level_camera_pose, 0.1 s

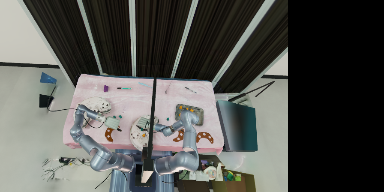R 18 1318 457, -16 93 -34, -88 2 47, 17, tips -19 97 114, -36 116 137, -40 79 98, -51 82 79, -68 78 74. L -205 1261 444, 0 100 -1, 94 0 -35, 98, tips -8 64 138, 3 154 140, 15 78 86, 28 81 72, 46 79 68. Camera 1382, 2 86 51, 100 -3 0
R504829364484593466412502547017t500500500i500500500m500500500r500500500l500500500 L449815361500600499594500465098t500500500i500500500m500500500r500500500l500500500

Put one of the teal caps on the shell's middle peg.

R504829364484593466412502547008 L449815361500600499594500465103t500501500i500499500
